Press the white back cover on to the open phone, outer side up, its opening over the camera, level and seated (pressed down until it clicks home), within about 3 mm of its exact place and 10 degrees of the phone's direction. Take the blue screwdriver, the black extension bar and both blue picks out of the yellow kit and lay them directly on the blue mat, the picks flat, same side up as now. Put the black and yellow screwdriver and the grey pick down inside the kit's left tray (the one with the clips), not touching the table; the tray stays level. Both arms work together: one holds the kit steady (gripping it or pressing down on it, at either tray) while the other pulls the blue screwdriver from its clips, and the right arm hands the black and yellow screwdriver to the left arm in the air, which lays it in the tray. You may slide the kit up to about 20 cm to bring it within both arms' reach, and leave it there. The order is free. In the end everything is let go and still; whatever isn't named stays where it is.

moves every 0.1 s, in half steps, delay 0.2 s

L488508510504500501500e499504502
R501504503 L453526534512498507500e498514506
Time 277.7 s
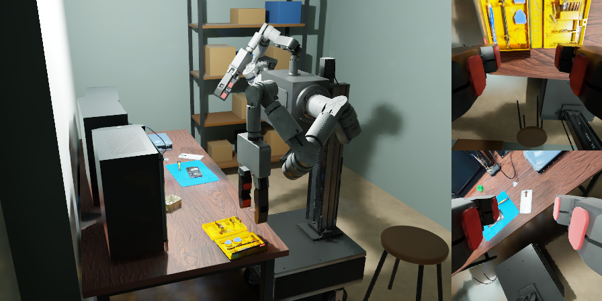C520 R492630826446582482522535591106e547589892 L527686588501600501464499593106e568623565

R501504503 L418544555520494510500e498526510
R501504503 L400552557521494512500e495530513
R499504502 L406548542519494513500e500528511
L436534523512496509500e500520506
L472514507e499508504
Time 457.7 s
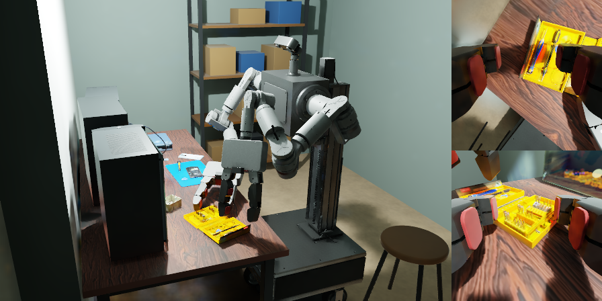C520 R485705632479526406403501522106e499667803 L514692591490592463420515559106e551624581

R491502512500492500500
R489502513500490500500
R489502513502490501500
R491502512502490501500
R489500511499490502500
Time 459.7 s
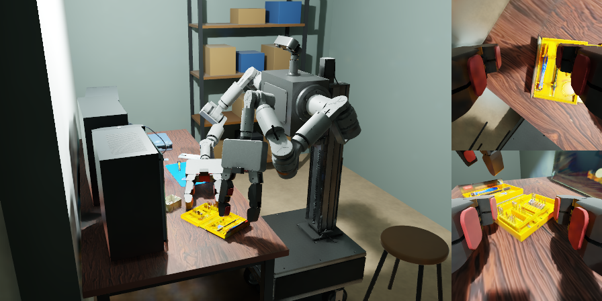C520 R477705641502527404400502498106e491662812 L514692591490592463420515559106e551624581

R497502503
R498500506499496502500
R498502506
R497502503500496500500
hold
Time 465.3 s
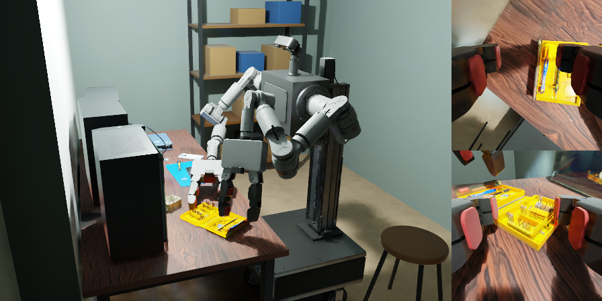C520 R481705636496527404400501504106e491662810 L514692591490592463420515559106e551624581

R496506505500498500500
R493502508500494500500
R492502510
R495502509500496500500
R500500500500500500500
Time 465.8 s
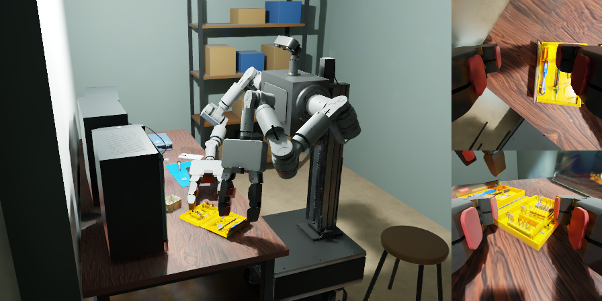C520 R480705637498527404400501502106e492663810 L514692591490592463420515559106e551624581

R500500500500500500500
R496508505
R499502502
hold
hold
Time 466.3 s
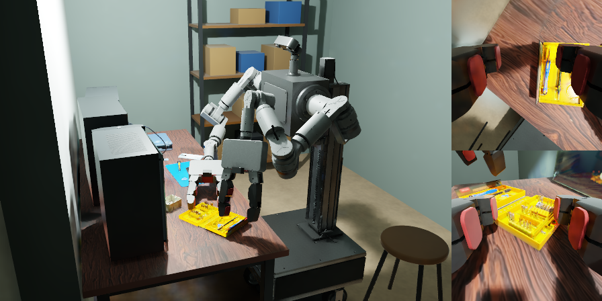C520 R479705637499527404400501501106e492663810 L514692591490592463420515559106e552624580

L501508496503500499500e507504492
L504524489511502498500e532512467
L503538475520504497500e558520442
L496538464523506500500e574520434
L493526457518506504500e574514440
L494514466509504503500e551506461
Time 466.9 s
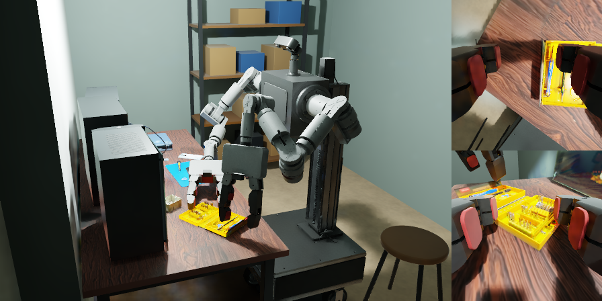C520 R479705637499527404400501501106e492663810 L514698588491596473422510562106e558626574

L498504482e521502484
L500500496
hold
hold
hold
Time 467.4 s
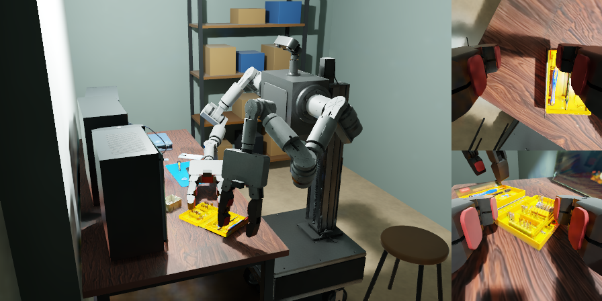C520 R479705637499527404400501501106e492663810 L513700582488597479423504564106e568628566

L500502500
L500504500
L500506500
L500506500e508490490
L500506500e508490490
L500504500
L500504500500502500500
L500504500
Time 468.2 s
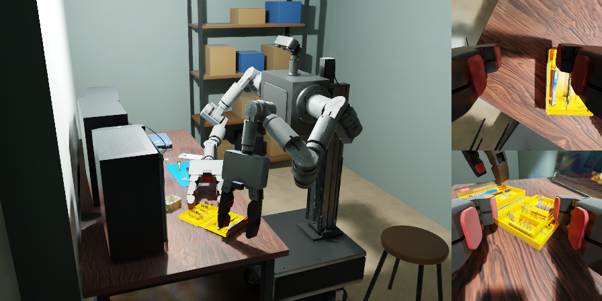C520 R479705637499527404400501501106e492663810 L513701582488597479424504565106e569627565

L500504500
L500506500
L500506500
L500504500
L500504500
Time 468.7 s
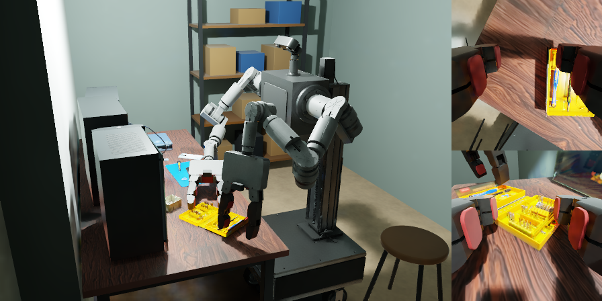C520 R479705637499527404400501501106e492663810 L513703582488597479424504564106e569628565

L500504500
L500504500
L500504500
L500504500
L500504500
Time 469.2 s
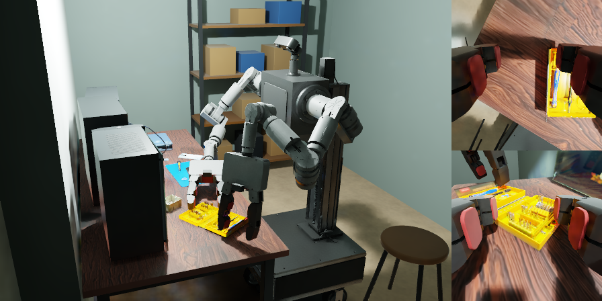C520 R479705637499527404400501501106e492663810 L513703582488597479424504564106e569628565

L500504500
L499504502
L500504500
L500504500
hold
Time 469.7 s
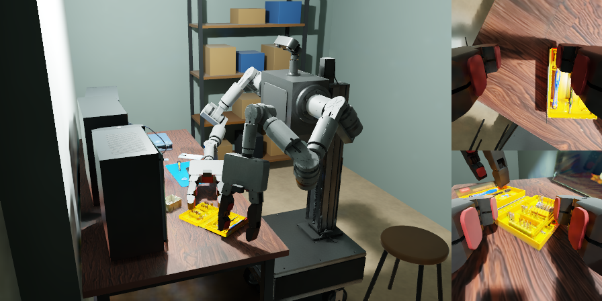C520 R479705637499527404400501501106e492663810 L513704582488597479424504564106e570629565

L501502498
L503502497
hold
L503502499
L503502497
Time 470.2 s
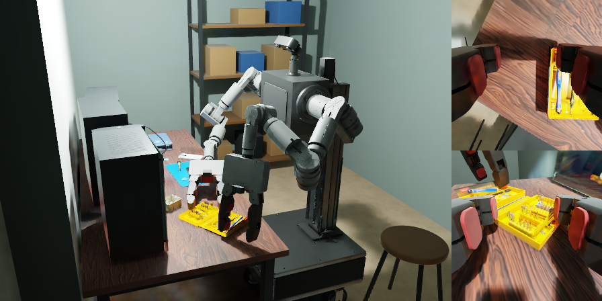C520 R479705637499527404400501501106e492663810 L513705582488597479424504564106e570629565

hold
hold
L500502500
L500504500
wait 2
L500500500
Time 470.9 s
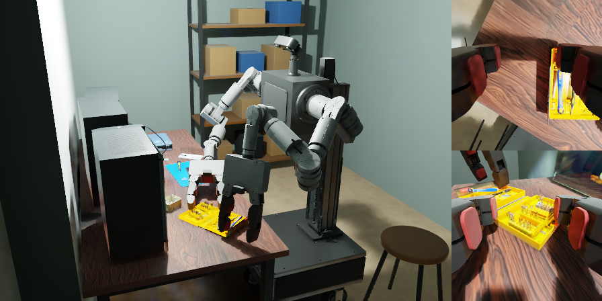C520 R479705637499527404400501501106e491662810 L513705582488597479424504565106e571629564

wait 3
R500480500
R500460500
R500452500
R500454500
R500472500
R497492501
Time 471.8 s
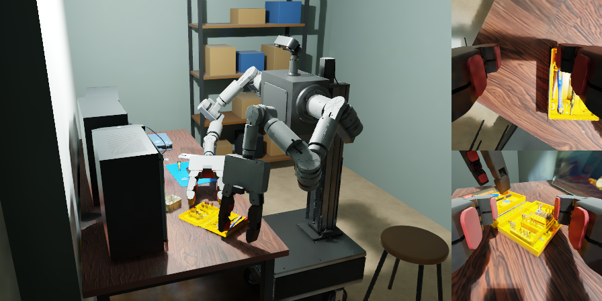C520 R479699638499528404400501501106e486657811 L513705582487597479424504565106e571629564

hold
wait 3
R533504480497500501500e518522485
R596508442490502503500e565564456
R636498420485504505500e603586436
R609486436488506504500e590562448
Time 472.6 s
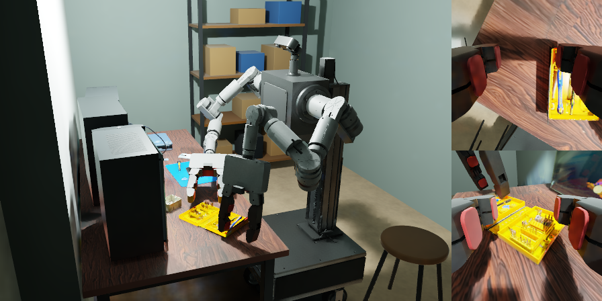C520 R483697635497526403400500503106e486657810 L513705582487597479424504565106e571629564

R551488472495504502500e543526476
R506498496
hold
hold
hold
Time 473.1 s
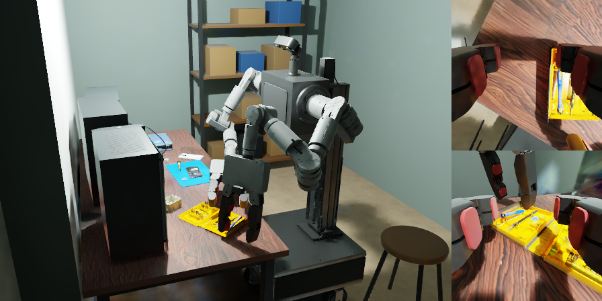C520 R502695624495519402400498504106e502669801 L513705582487597479424504565106e571629564

R508498495e512506496
R528496483496502499500e542522486
R545494470494508498500e582538475
R555488461494514500500e616542464
R550490463494518498500e639536460
R539494470499522497500e649522460
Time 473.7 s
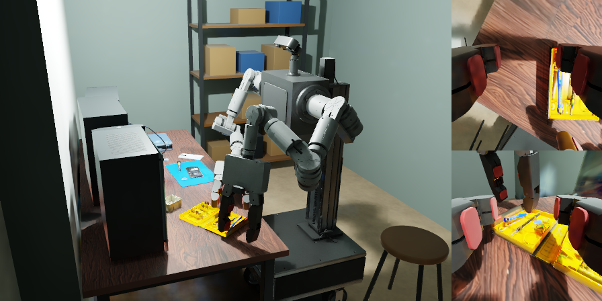C520 R507694620490517402400498509106e514673797 L513705582487597479424504565106e571629564

R522504481503524497500e647506461
R510512491506522496500e630492467
R503516499508518495500e600484473
R499514502506512496500e560486482
R500506500e522494493
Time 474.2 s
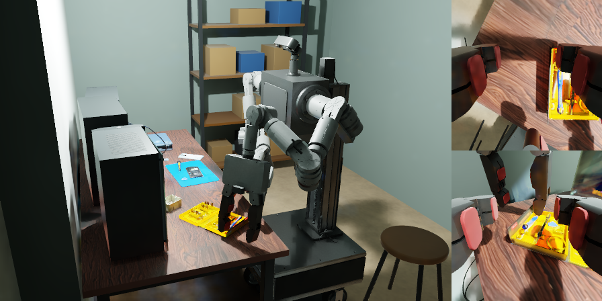C520 R516695614473519406404500528106e548677788 L513705582487597479424504565106e571629564

hold
hold
hold
hold
R497504490500498500460
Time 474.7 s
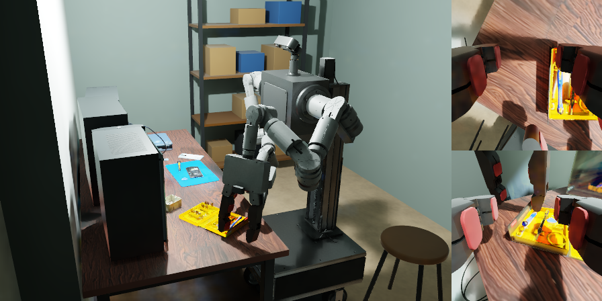C520 R516696614470521407405501531106e554676786 L513705582487597479424504565106e571629564

R494510481500496500460
R492512480500496500487
R493510478500496500471
R495516485500498500493e455498490
R496520492499498502507e446500495
R493522497499500502513
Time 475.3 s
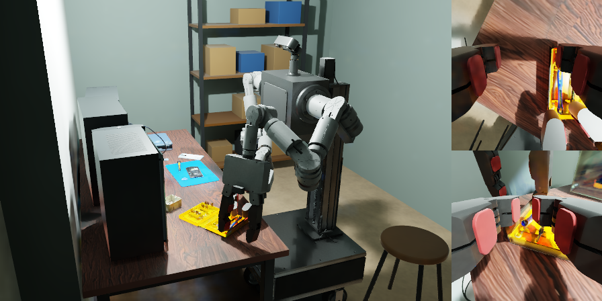C520 R514700610472521406404502529031e549675783 L513705582487597479424504565106e571629564

R497524497
R495512496502500501467
R496504499501500503480
R500500500500500500492e485498499
R501500498
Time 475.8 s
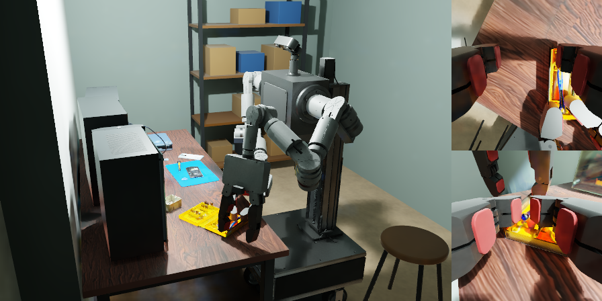C520 R513704609472521406404501529010e541674782 L513705582487597479424504565106e571629564

hold
R499498497 Le499510504
R505496508 Le499510504
R515492518
R515494516
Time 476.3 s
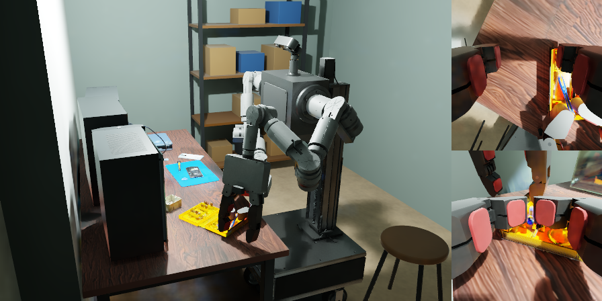C520 R512705609472521406404501529002e540674782 L513705582487597479424504565106e571630564

R512488513
R511480511
R514478509
R510486508
R507484505
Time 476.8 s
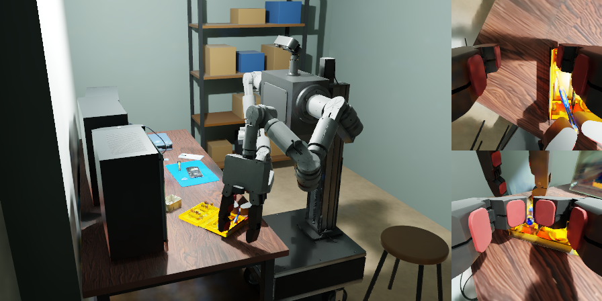C520 R515701613472521406404500528002e547676786 L513705581487597479424504565106e571630565

R506478502
R506476502
R507476503
R507478503e470500500
R506484502e470500500
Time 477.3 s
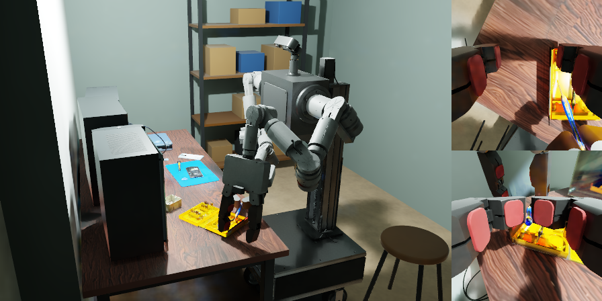C520 R516694614472521406404501529002e548676787 L513705581487597479424504565106e571630565

R504496500 L500498500
R504504500 L500492500
R506506500 L500486500
R504506500 L500482500
R504506500 L500484500
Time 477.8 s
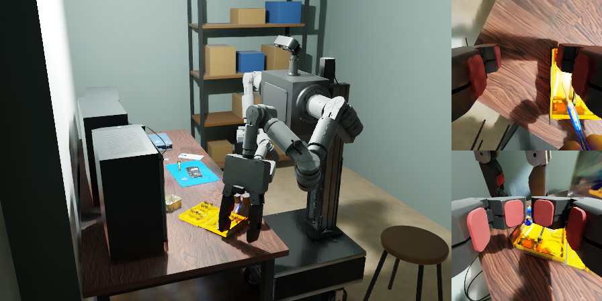C520 R516690615472521406404501529002e544677786 L514705581488597479424505565106e570630565

R504506500e481500499 L500484500
R503504499e479500499 L499486502
L500488500
L500488500e501480492
L500488500e501478492
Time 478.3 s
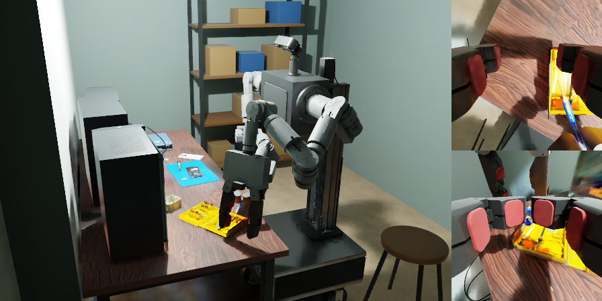C520 R517690614472521406404501529002e542676786 L514701581488597479424505565106e569628565

L497490501
L500492500
L500492500
Re485500501 L500494500
Re483500500 L500494500
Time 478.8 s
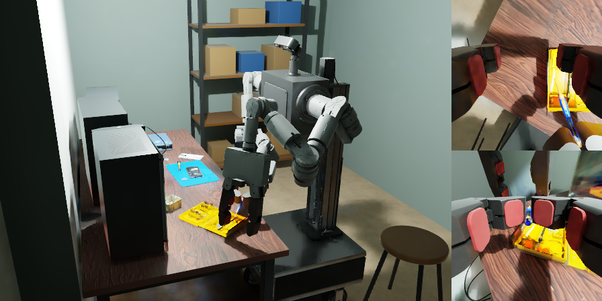C520 R517690614472521406404501529002e542676786 L514698582488597479424505565106e569624564

L500496500
L498496499
L498494499
L500494500
L500496500
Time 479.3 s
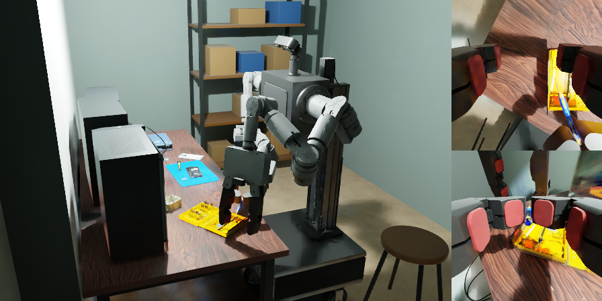C520 R517690614472521406404501529002e540676786 L514697581488597479424505565106e568624564

L500496500
L500494500
L500494500
Re485498499 L500494500
Re485498499 L500494500
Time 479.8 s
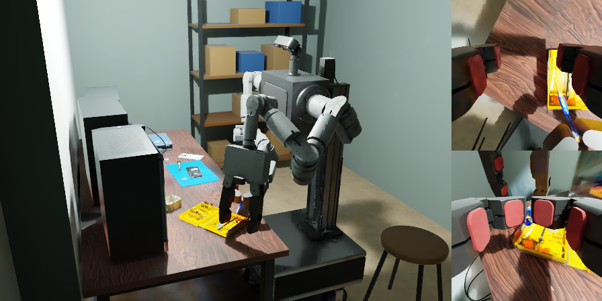C520 R517690614472521406404501529002e540676786 L514696581488597479424505565106e568623564

L500494500
L497498501
L497500501
Le504492495
hold
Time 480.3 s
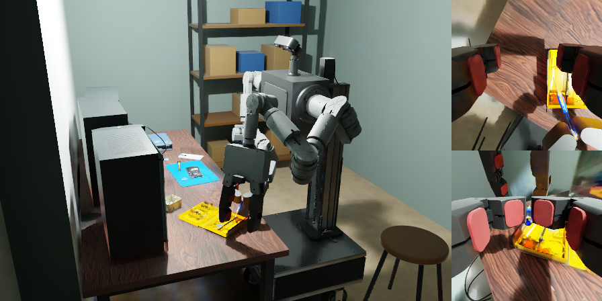C520 R517690614472521406404501529002e538676786 L514695582488597479424505565106e568622564

hold
hold
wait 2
R495500507498502499499e507502505
R478502524497510497499e520508516
R458506549498518493499e538514529
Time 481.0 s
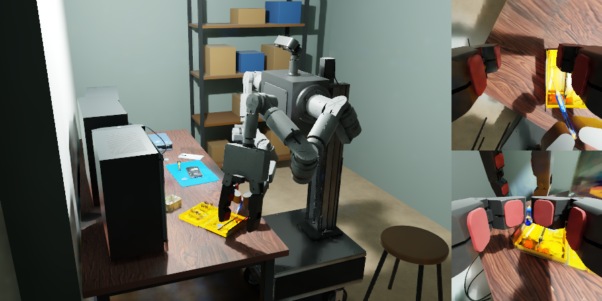C520 R517690615472521406404501529002e539676787 L513695582488597479424504565106e568621564

R438510575499526491499e557516542
R423512599497534490499e568514551
R414516624498540493499e580510560
R408518645500542496499e586504566
R411516659501542498499e586496568
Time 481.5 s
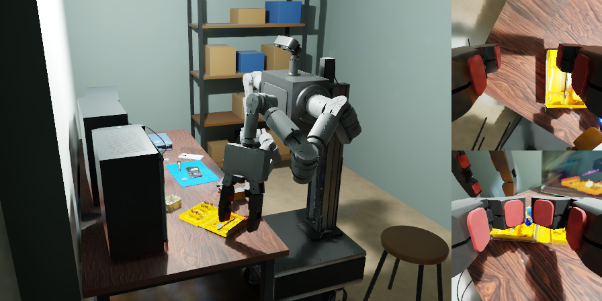C520 R502693633453521414413508549002e551679796 L513695582488597479424504565106e568621564

R422514665502540501499e584488567
R438504656503536503499e576482560
R453498638503530503499e564480552
R468496603502522505499e546482538
R484496560503512503499e526488522
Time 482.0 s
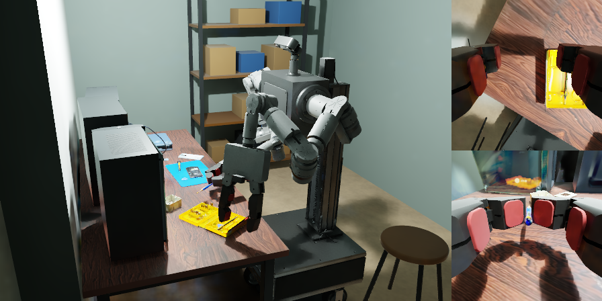C520 R482695674426522437437509577002e572677812 L513695582488597479424504565106e568621564

R495498524e511496511
R500500504
hold
hold
hold
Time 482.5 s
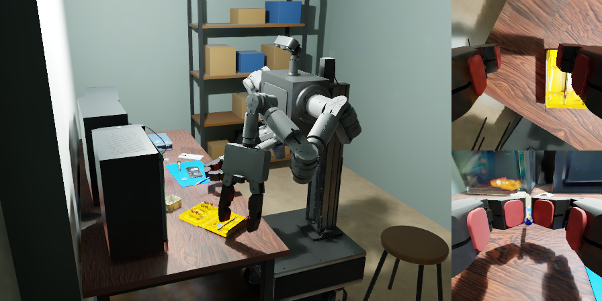C520 R478694685421522443443507582002e578675817 L513695582488597479424504565106e568621564

R497504507e496502505
R484516530500506504499e500500513
R473528556500512506499e502498518
R467530577501516509499e504498525
R471528585500516513499e506496530
R476522581497512514499e505496532
R486516572497506514499e505494534
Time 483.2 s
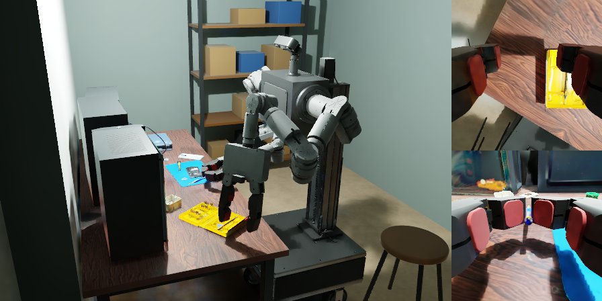C520 R472699698415517451451504587002e578675821 L513695582488597479424504565106e568621564

R497508554497502514499e504494529
R501508539498502512499e501496520
R502504522499500508499e500498511
R501500509e502498507
hold
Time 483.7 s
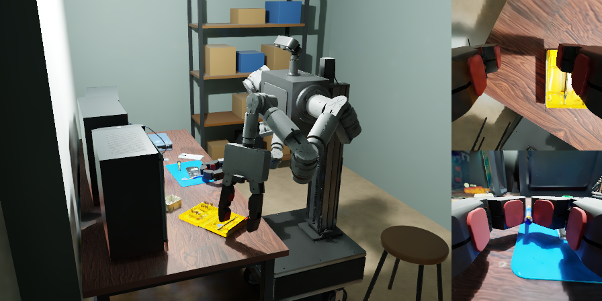C520 R470703713411506455455501589002e579674828 L513695582488597479424504565106e568621564

hold
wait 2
R500506500501500498499
R502512501501500496499
R504516501502500494499
R504514501
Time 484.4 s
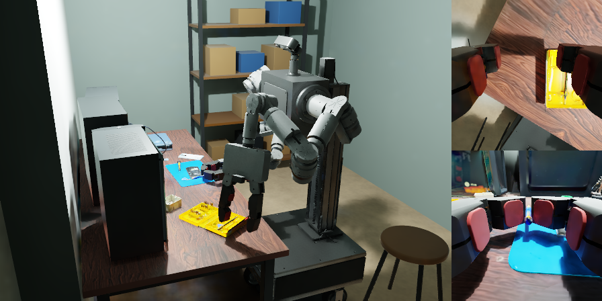C520 R471704714411506454454501589002e579673829 L513695582488597479424504565106e568621564

R502514501503500497499
R501514503504500495499
R504510501501500496540
R504502501500500500540
R503500503500500500536
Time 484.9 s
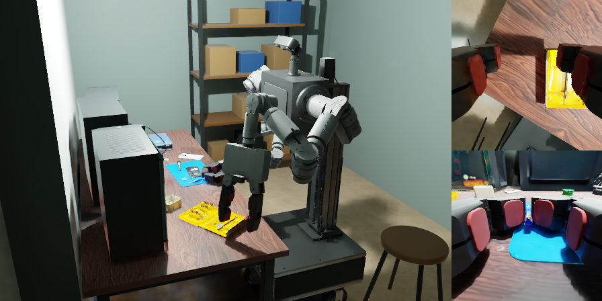C520 R471708714412510454454501589002e581672829 L513695582488597479424504565106e568621564

R503500503
R506496502500500500519
R506492502500500500532
R504482501500500500540
R504476501500500500540
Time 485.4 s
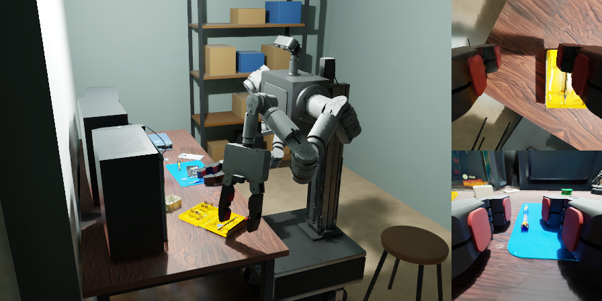C520 R472708715412511455454501589054e582672830 L513695582488597479424504565106e568621564

R506466502500500500517
R506462502500500500523
R504460501500500500505
R504460501
R504478501
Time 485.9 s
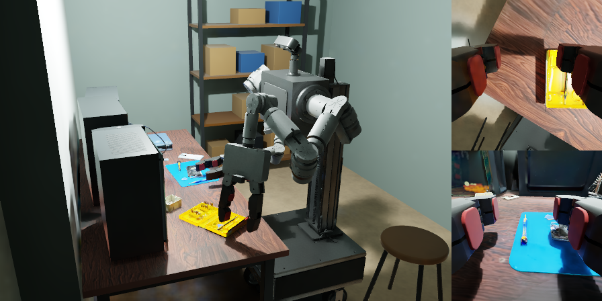C520 R473699716411510455455500589106e585669831 L513695582488597479424504565106e568621564

R502496501
hold
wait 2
R476500536501510496500e508494496
R431510622505534487500e526484486
R416530684506552477500e538476478
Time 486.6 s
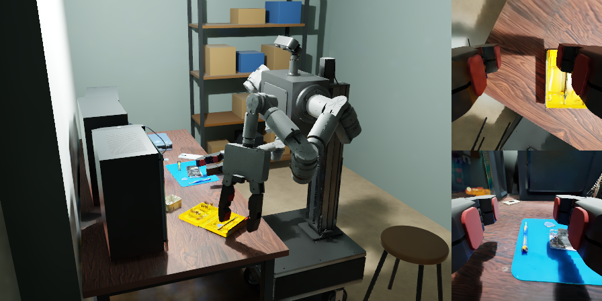C520 R473695717411511456455501590106e588667832 L513695582488597479424504565106e568621564

R444534656506542479500e531480480
R482522570502518488500e515490493
R497504514
hold
hold
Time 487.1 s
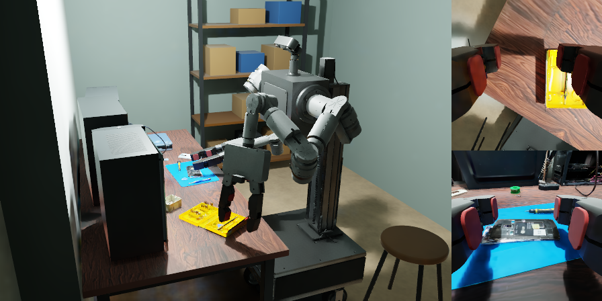C520 R459700748404524483483501599106e594664829 L513695582488597479424504565106e568621564

hold
R500502500
R502504501
R503504499
R503504499
R503504499
R503504499
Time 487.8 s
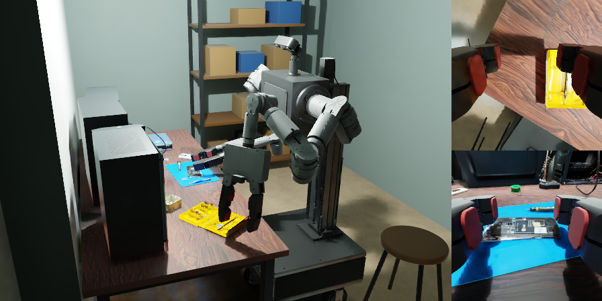C520 R460701748405525483483501599106e594664829 L513695582488597479424504565106e568621564

R503504499
R503504499
R503504499e489508500
R503504499e489508500
R501504498
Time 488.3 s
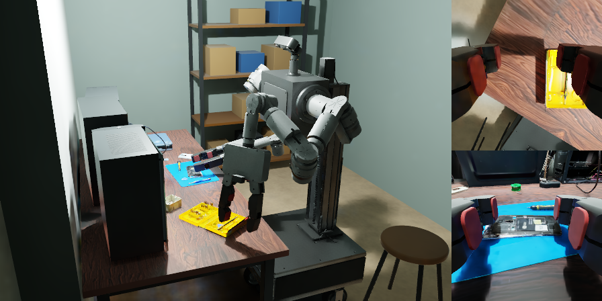C520 R461701747405525483483501599106e593664829 L513695582488597479424504565106e568621564

R500506500
R500504500
R500504500
R500506500
R502506501
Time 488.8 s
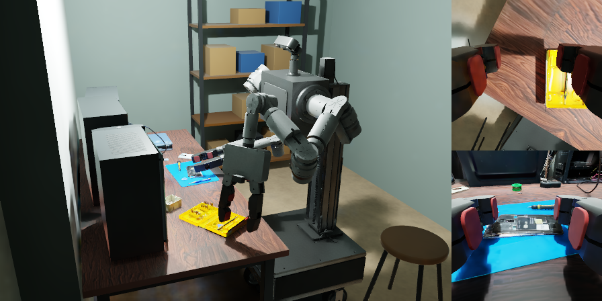C520 R461702747404524483483501598106e592665829 L513695582488597479424504565106e568621564

R500506500
R500504500
R500504500
R500504500
R500506500
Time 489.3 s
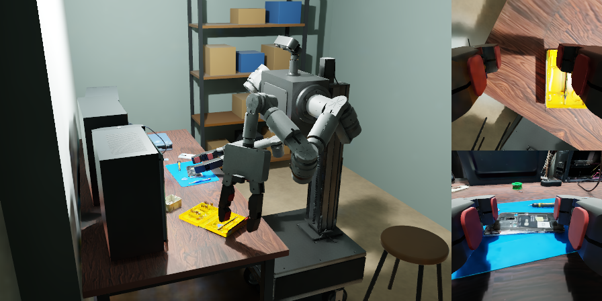C520 R461703746405525483483501598106e592665829 L513695582488597479424504565106e568621564

R500506500
R500504500
R500504500
R499506502e489508500
R499506502e489508500
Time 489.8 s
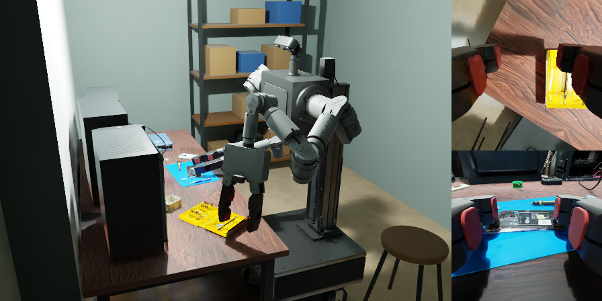C520 R461705746405525483482501598106e591666829 L513695582488597479424504565106e568621564

R500504500
R500502500
R500504500
R500504500
R502504501
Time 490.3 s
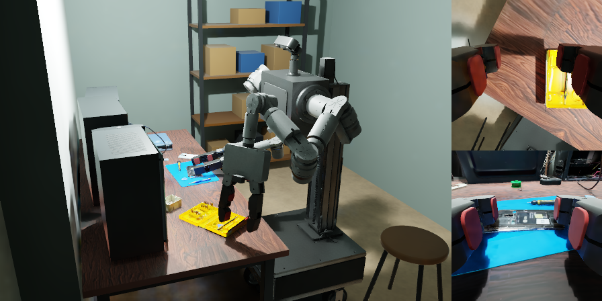C520 R461705747404524483483500599106e590666830 L513695582488597479424504565106e568621564

R502504501
R500504500
hold
R500500500
hold
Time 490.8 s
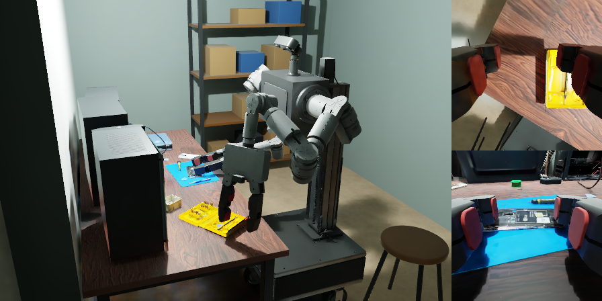C520 R461706747404524483483501599106e590667830 L513695582488597479424504565106e568621564

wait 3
R500502500
R501502498500498500500
R502502494500496500500
R502502494
R502502494500496500500
R502500494500494500500
R500500496
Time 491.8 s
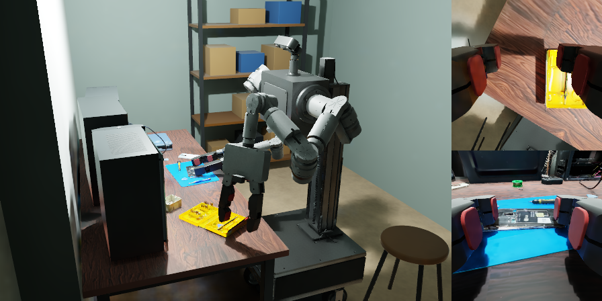C520 R461706746405524482481501598106e589667831 L513695582488597479424504565106e568621564

R501500496500496500500
R501500496
R502502494500496500500
R502500494500494500500
R501500496
